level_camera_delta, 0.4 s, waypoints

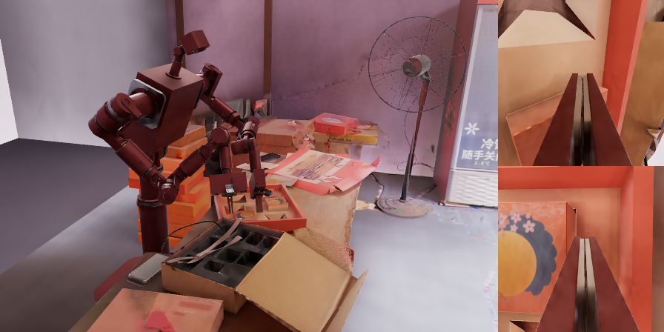R -70 763 1596, 10 91 -39, -99 4 -17, 0. L 41 771 1623, 8 73 -68, 13 -68 -72, 0. Camera 846, 0 34 94, 100 0 0

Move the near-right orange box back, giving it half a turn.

R501504500500500500500 L501504500500500500500
